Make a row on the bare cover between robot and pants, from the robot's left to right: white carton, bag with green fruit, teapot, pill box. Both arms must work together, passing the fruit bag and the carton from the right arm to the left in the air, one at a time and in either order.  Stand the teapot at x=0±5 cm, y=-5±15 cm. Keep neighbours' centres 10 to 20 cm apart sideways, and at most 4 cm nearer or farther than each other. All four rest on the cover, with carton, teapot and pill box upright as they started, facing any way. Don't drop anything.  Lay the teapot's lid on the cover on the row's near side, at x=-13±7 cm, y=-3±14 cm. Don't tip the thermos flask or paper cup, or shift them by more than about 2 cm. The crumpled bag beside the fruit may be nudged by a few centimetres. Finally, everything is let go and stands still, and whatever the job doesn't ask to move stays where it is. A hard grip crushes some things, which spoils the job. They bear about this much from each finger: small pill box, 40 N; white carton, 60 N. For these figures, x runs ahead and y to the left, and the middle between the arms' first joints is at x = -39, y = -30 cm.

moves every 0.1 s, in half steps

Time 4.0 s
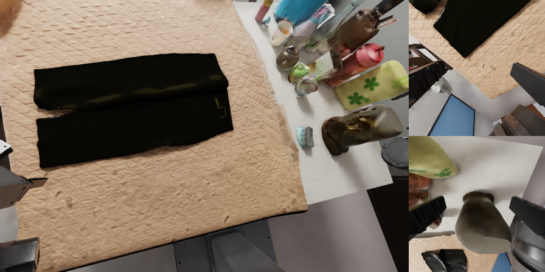C574 R684611301502600494525494403096e653597265 L421619253501600503586501449096e408607207

R497488504506496491500
R494474509510492479500
R484458521516482468500e442486475
R476446532521474461500e429486465
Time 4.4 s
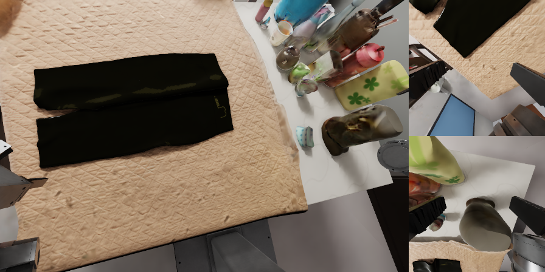C574 R682605304520598504534497406096e647596262 L421619253501600503586501449096e408607207

R459446547521466463494
R454450563521460463494
R445460579516454470500
R438468592511448476500
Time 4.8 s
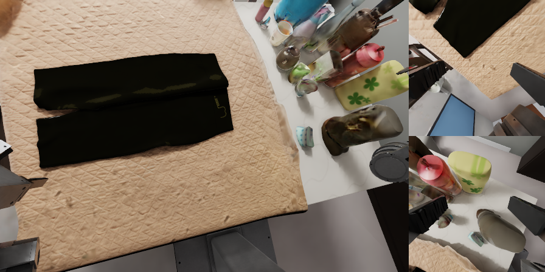C574 R672595320538588527561498421091e640595258 L421619253501600503586501449096e408607207

R437470596508450479500
R438474592506452479500
R455480569505464485500
R469488545504476491500
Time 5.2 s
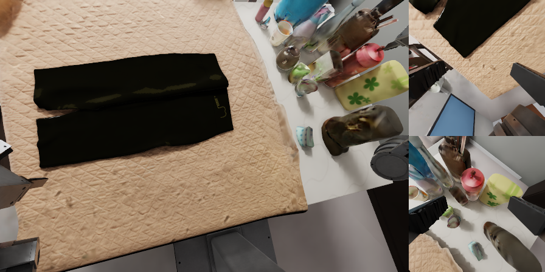C574 R661590337538582543582492443091e638594259 L421619253501600503586501449096e408607207

R485494524503488496500
R497498506
hold
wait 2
R501502504498498498500e500498502
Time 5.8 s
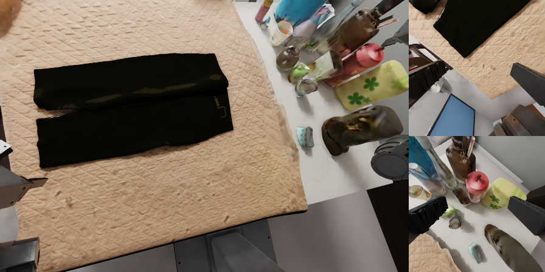C574 R659590339538581545584491446091e638593260 L421619253501600503586501449096e408607207

R505510515492498497500e497490508
R511522530485496493500e494480513
R511532541479494490500e490472519
R507540548475490491500e488464522
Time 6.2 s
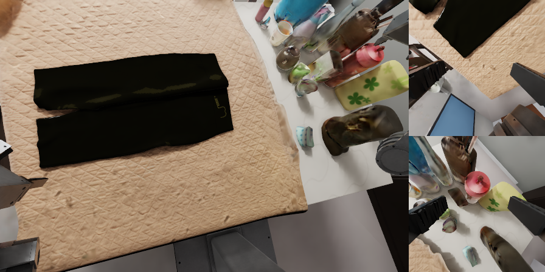C574 R662595346541584536585479451091e637588263 L421619253501600503586501449096e408607207

R503548551473484491500e487458524
R493556551471478491500e487454524
R479562549469474492500e489450526
R465562546469470492500e491448527
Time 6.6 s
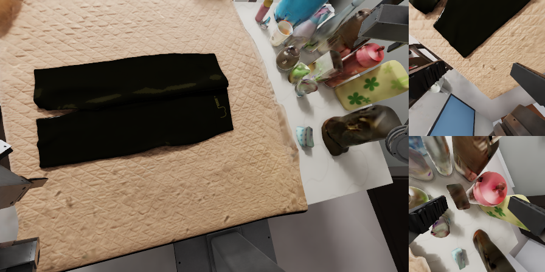C574 R659608357542587525590464473091e635579268 L421619253501600503586501449096e408607207

R452558540472466495500e492450523
R443550532476464498500e492454519
R440544526480466498500e493460517
R441534520486470499500e495466513
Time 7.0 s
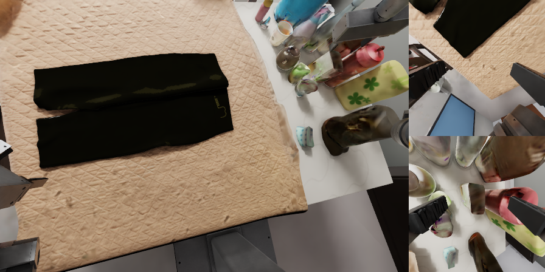C574 R647618364539590520592460503091e633569272 L421619253501600503586501449096e408607207

R451522511489476502500e497476508
R470512507494486501500e497484506
R489504502e500494502
hold
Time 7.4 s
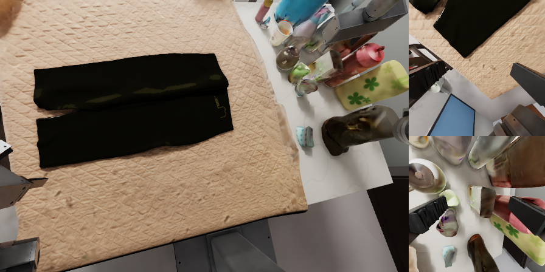C574 R642620365536591520591461513091e633566274 L421619253501600503586501449096e408607207

hold
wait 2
R513520508497502508505
R526538515491504517505
R539552519488506520500
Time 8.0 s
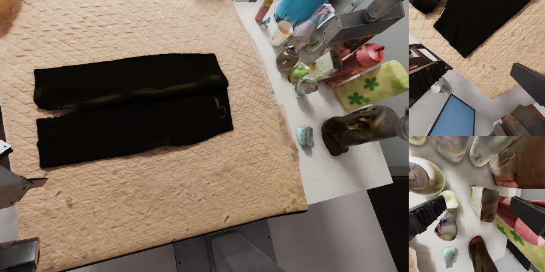C574 R645626367529594516594469513095e638566277 L421619253501600503586501449096e408607207

R544560524488508522500
R534554516491504515500
R521542508497502506500
R511538504
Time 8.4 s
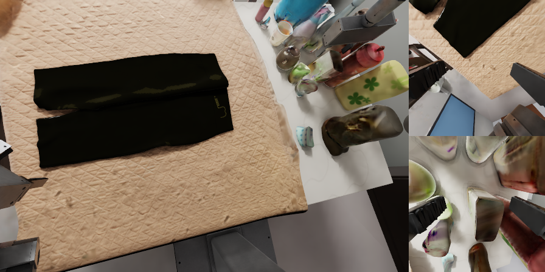C574 R651637370521597510597478512095e648567283 L421619253501600503586501449096e408607207

R509536504
R498520502500500500493
R486506499500500500493
R480500498500500500486
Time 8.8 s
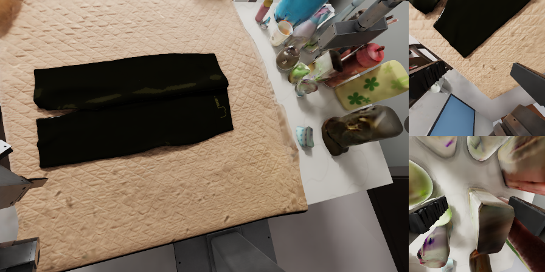C574 R650641370521597510597478512086e650567284 L421619253501600503586501449096e408607207

R482498499500500500486
R490498500500500500486e507500505
R498500502500500500486e509504504
R504500501500502498486
